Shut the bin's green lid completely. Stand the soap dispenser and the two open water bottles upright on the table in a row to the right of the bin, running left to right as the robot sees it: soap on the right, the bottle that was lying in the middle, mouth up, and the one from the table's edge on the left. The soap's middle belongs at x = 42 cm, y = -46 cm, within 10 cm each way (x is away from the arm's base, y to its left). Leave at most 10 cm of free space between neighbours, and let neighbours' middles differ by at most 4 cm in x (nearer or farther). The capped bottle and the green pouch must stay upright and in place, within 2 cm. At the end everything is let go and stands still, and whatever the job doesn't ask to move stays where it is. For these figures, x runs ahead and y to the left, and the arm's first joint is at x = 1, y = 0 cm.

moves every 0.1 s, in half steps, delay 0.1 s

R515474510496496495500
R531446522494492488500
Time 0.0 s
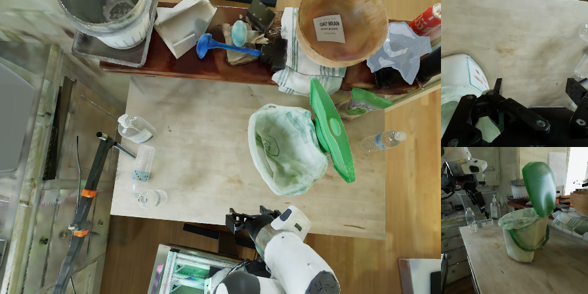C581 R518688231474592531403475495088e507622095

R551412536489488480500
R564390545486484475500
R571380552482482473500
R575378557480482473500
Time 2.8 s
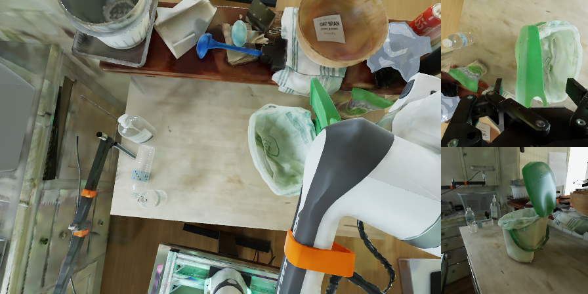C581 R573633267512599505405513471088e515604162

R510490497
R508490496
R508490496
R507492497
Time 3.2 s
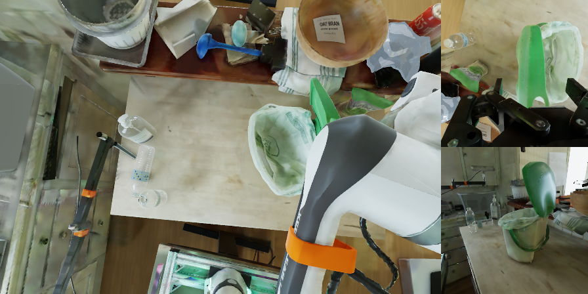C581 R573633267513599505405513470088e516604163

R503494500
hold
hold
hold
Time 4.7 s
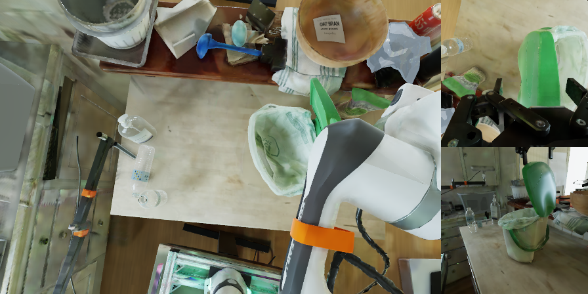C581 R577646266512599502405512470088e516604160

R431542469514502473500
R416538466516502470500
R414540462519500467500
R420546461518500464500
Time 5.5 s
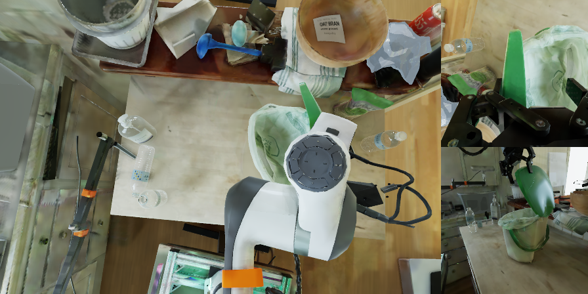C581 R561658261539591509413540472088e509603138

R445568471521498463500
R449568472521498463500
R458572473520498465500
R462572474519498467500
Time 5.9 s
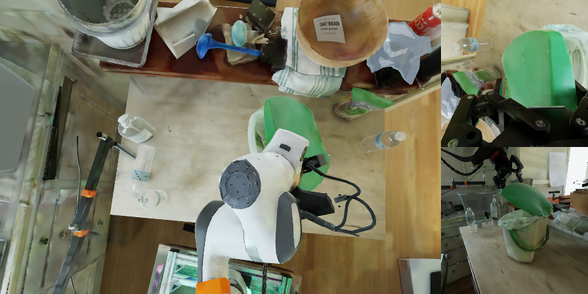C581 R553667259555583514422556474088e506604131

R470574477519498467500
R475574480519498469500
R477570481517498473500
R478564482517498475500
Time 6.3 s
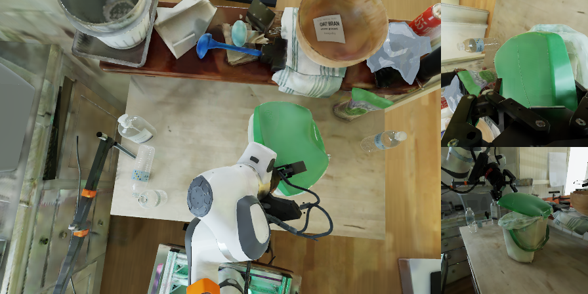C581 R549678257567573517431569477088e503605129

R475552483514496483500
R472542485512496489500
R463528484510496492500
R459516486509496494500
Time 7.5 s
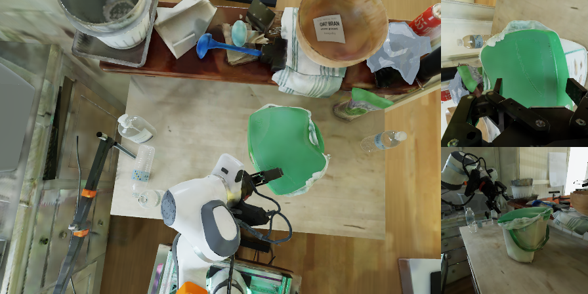C581 R538687255573565522439576479088e500605128

R477504474
R483506476
R487506476
R487506476
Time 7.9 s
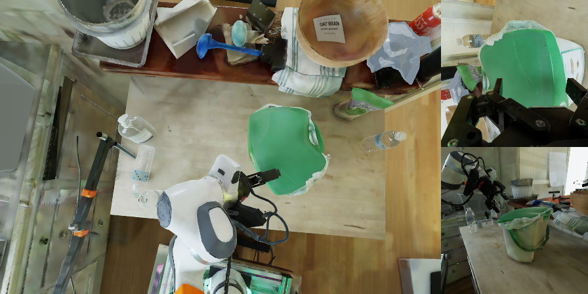C581 R537687254573565522439576479088e500605127

R488504479
R491502484
R496500492
hold
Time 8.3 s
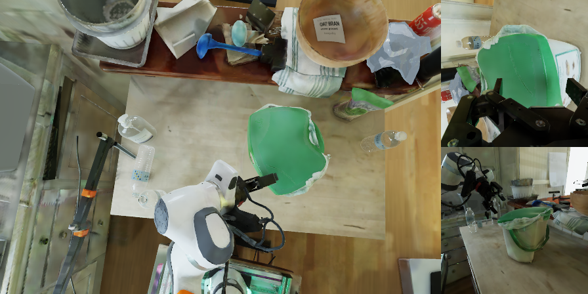C581 R535687252573564523439576480088e499606124

hold
R501502506
R501502506
R501502506
R501502506
R501502506
R501502506
R501502506
R501502506
R501500506
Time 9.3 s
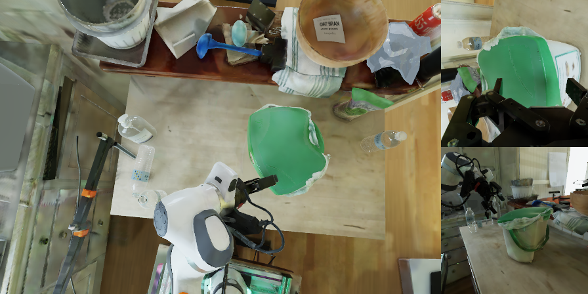C581 R535687251573564523439577481088e499607123

R501500506
R501498506
R502498504
hold
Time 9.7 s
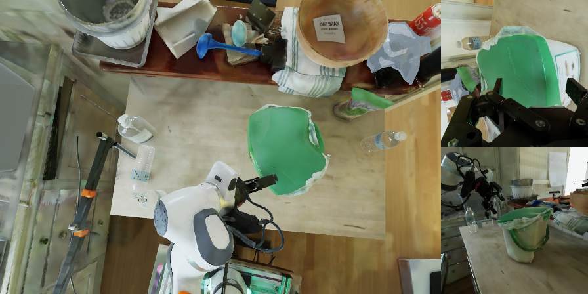C581 R535687251573564523439577481088e499606124

hold
hold
R473500493500496510500
R445500488501490520500
R418500481500486527500
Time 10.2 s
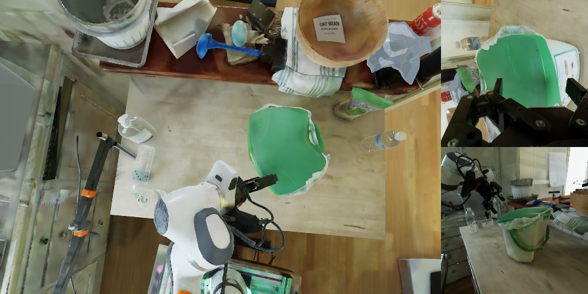C581 R534688251572566522437575481088e500606123

R404494477501480530500
R406490473501480530500
R407492472502480528500
R407496469502480528500
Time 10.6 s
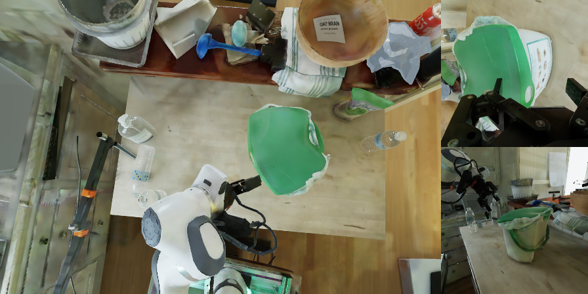C581 R520688250559576526427565478088e503608119

R406502466502480528500
R405504465502480528500
R405504465502480528500
R406504466500480527500
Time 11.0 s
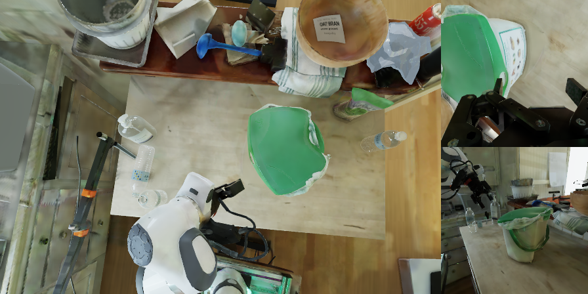C581 R505687247546584530420554473088e507610114

R405504468502480528500
R405504468502480528500
R406504466502480528500
R406504466502480528494
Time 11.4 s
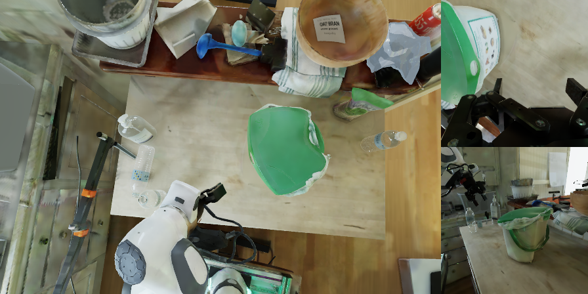C581 R490687244531589533415542468088e512611111

R406504466502480528494
R406504466503480527495
R408504464502480528491
R408502464504480529491
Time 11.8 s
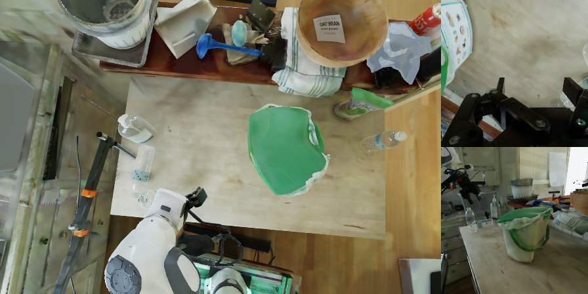C581 R475687241516592535412529462081e516612110

R409502466504480529493
R410502464504480529491
R415502465502482528491
R424502466502482526493
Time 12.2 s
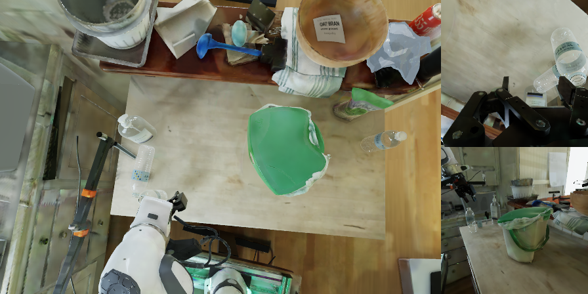C581 R461687237499593536412516456068e521613111

R437502471502484521500
R450504474503486517494
R458504476502488514494
R466504479504488512495
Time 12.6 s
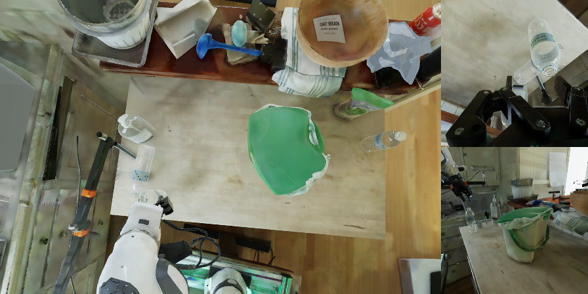C581 R451686235488593536413507452060e524613112

R472506480502490511500
R477506481503490510500
R480506483501490508500
R480506483501490508500
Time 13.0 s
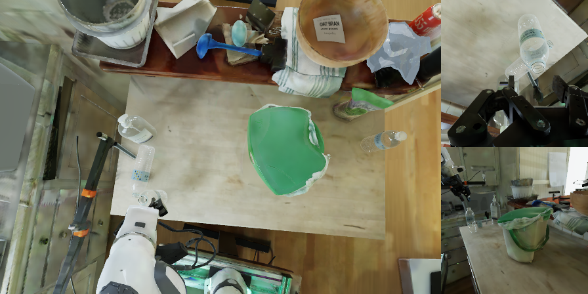C581 R446686233483592536413503450058e525613113

R480506483501490508500
R483506486503490507500
R488508486502492504500
R494508488502492504500
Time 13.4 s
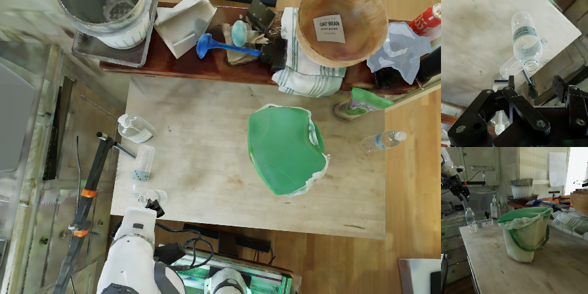C581 R444686233480591536414501449058e526613113

R496508488503494502500
R498508489503494502500
R498508489502494501500
R500506490502494501500
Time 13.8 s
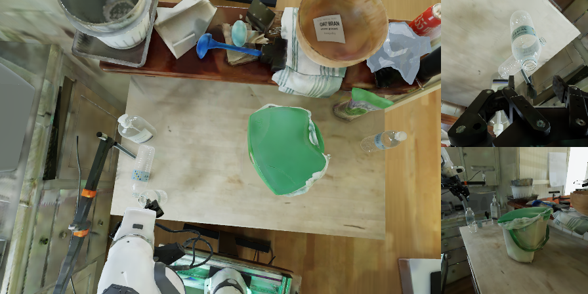C581 R443686232479591536414500448058e526613113

R501502491
R503498495
R502496497
hold
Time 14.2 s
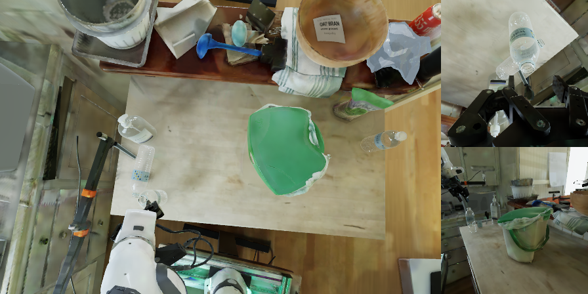C581 R443687231478591536415500447058e527613113

hold
hold
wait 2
R494526508
R489550519
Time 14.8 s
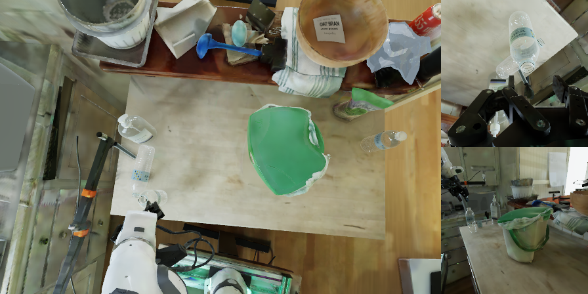C581 R443687231477590536416500446058e527613112

R484568526
R480578532
R478570531
R479560529
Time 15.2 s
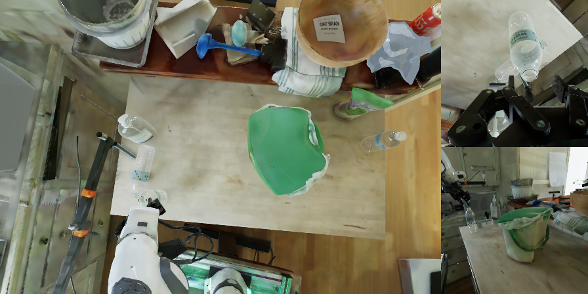C581 R442695233477590537416500446058e525611116

R483544525
R488532521
R491522516
R494514513
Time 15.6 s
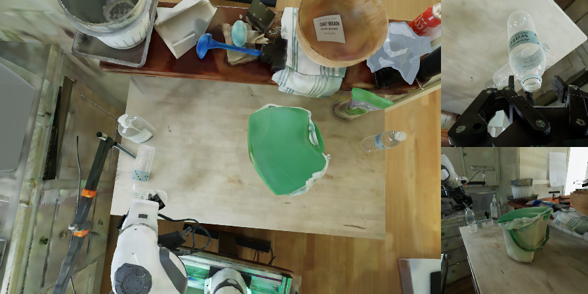C581 R440701236476590536416499446058e521608122

R495510511
R495506511
R496506509501500498460
R496506509501500498460
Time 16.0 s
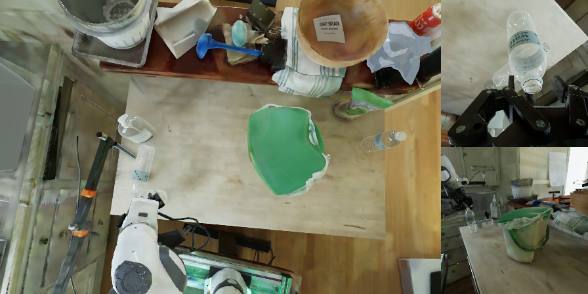C581 R439702236476590536416499446056e521607123

R496506509501500498460
R499506509501500498460
R499504509500500497466
R499504504500502497472
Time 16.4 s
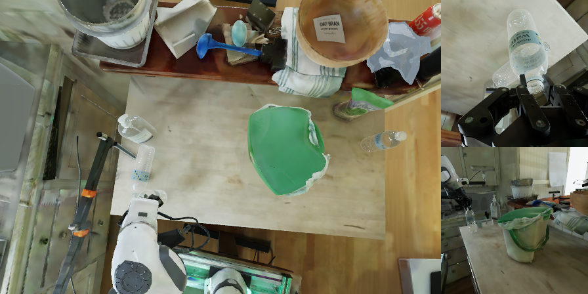C581 R439702237476590536416499446028e520607123

R499504504500500497472
R500504503498500499472
R500504503
R502504501
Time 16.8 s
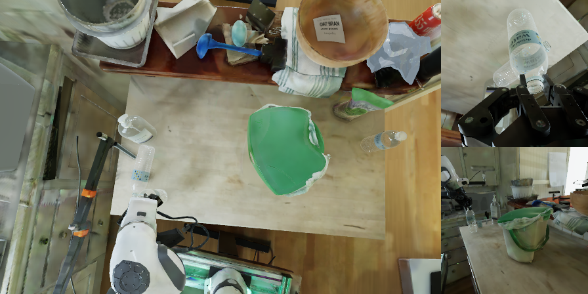C581 R439702237477590537416500446028e519607124

R503504500
R501504498
R501492498
R502480497
R502446497
R502414497
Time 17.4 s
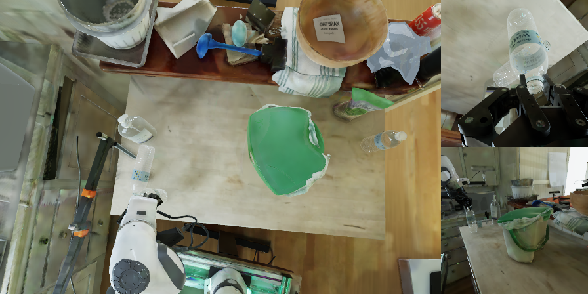C581 R439702238477590536416500446028e519607124

R502418497
R503432495
R507456490
R507472490
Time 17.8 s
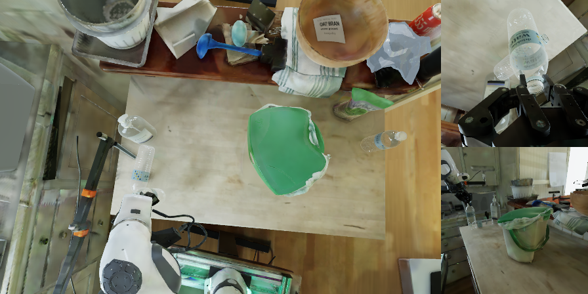C581 R438695239477591535416500446028e520607123

R507476490
R507476490
R506478492
R505484493
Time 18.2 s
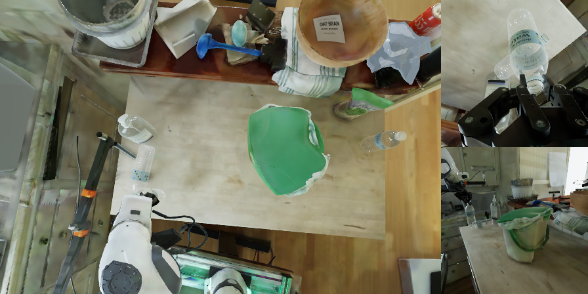C581 R439693238478591535416500446028e520608121

R502490494
R499498494
R498504496
R497506498
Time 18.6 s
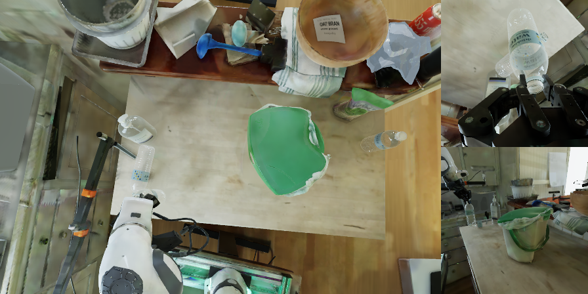C581 R439691237477590536416500446028e522609119

R498508499
R498508499
R497506500
R499504502
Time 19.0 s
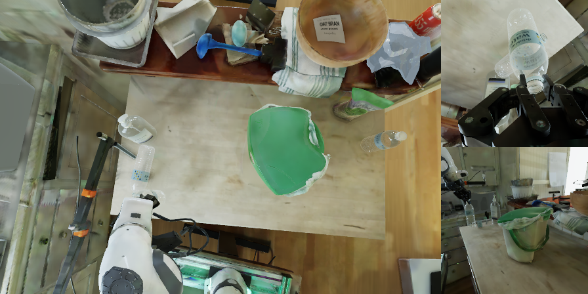C581 R439691237477591536416500446028e522609119

R498502503
R498502503
R498500503
R524488500500508500490
R551476494500514500490
R562470492500516500490
R582468484503516500490
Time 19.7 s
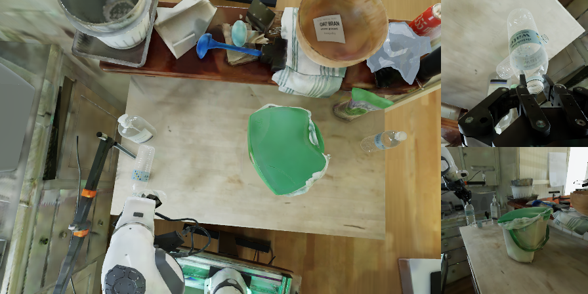C581 R442691237478591535415499448028e523609118

R595470479503518500490
R606474474504518498490
R587480478504514498490
R589482477505512496490
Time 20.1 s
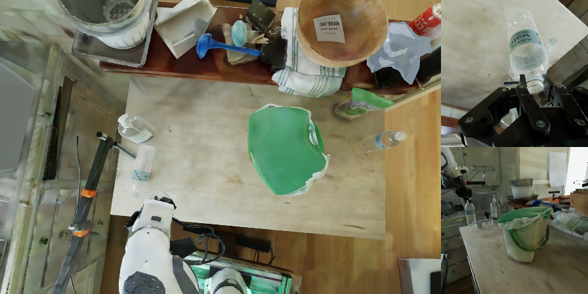C581 R452687236479591536411497454028e526614110

R597484477503512495490
R610484479505514493490
R589486484505510493490
R593486482506510492490
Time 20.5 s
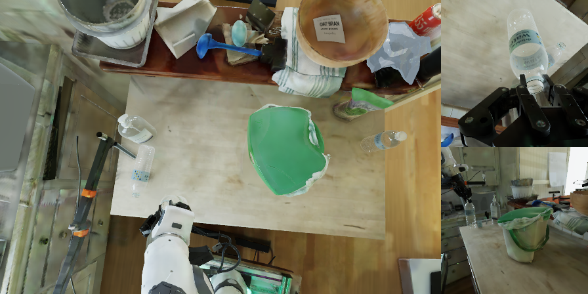C581 R463685233480591537409496459028e529620102

R597486480506512492490
R610486479505514493490
R590488483505512493490
R594488481505512493490
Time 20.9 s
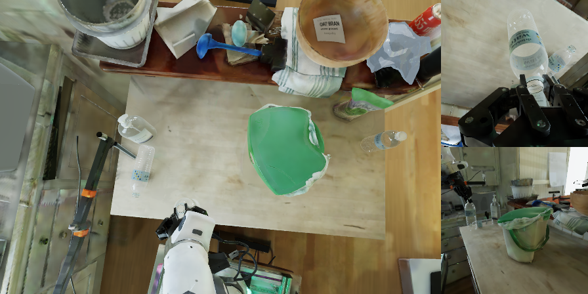C581 R474684231482591538407496464028e529626095

R598490478506512492490
R611490478504514491490
R590490480504512491490
R593492479505512493490
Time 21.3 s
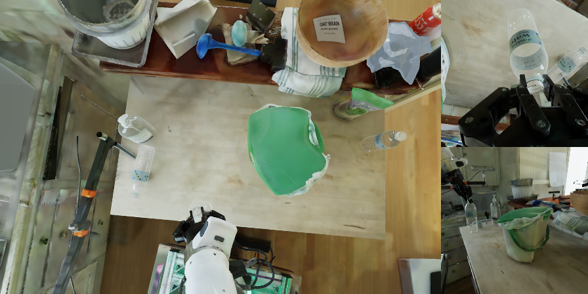C581 R486682229484591539405496468028e528632088

R598494478503514492490
R611494478503516492490
R590494480503512492490
R591496478504512491490
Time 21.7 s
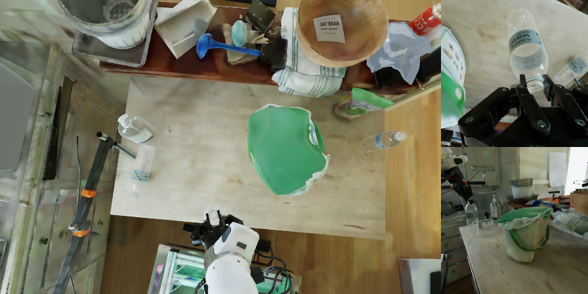C581 R497682227485591539404496473028e526638083

R598500476504514491490
R610502475503516492490
R589500477503514492490
R592502477501514491490
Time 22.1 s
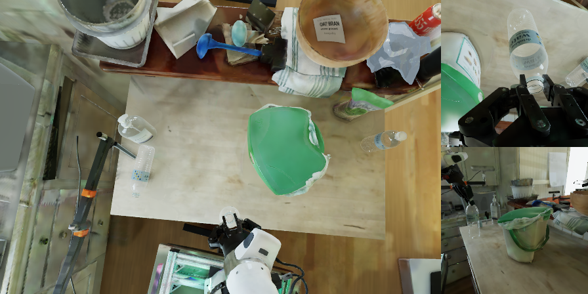C581 R508681225487590541402496478028e522642080

R597504477501514491490
R608508475501516491490
R588506479501512491490
R589508477501514491490
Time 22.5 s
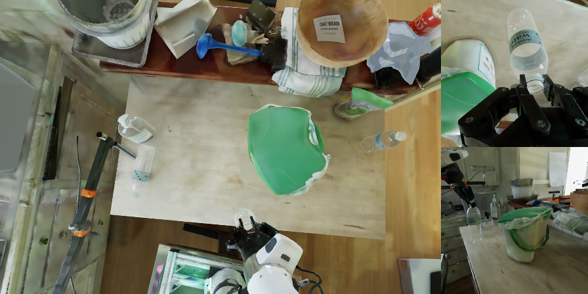C581 R520682223490590542401496484028e518644078

R597510477499514492490
R608512475499516492490e471508492
R587510480500514493490e480508493
R589510484500514493490
